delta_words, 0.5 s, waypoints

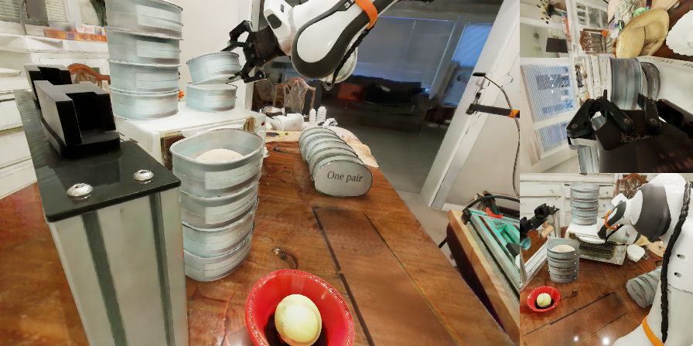R -81 41 741, -77 45 45, 39 89 -22, 64. Camera 363, 4 44 90, 100 -10 0

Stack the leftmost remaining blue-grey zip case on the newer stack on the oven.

R left 11 up 1 near 6 ccw 1 tipleft 1 open 24
